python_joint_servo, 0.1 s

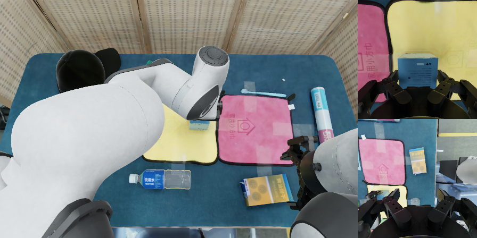R joints 1 -42 0 -154 0 112 45, 327 -244 303, 0 0 -100, -100 0 0, 85. L joints -19 39 -11 -98 11 135 100, 579 -77 48, -2 2 -100, 1 100 2, 85. Camera 276 -18 746, 38 2 -93, 4 -100 -1
right.servo_j([0.011, -0.725, 0.003, -2.680, 0.007, 1.958, 0.794])
right.gripper.move(0.085)
left.servo_j([-0.337, 0.685, -0.198, -1.711, 0.186, 2.351, 1.742])
left.gripper.move(0.085)

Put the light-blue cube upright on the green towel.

left.servo_j([-0.333, 0.693, -0.200, -1.713, 0.185, 2.386, 1.745])
left.gripper.move(0.068)
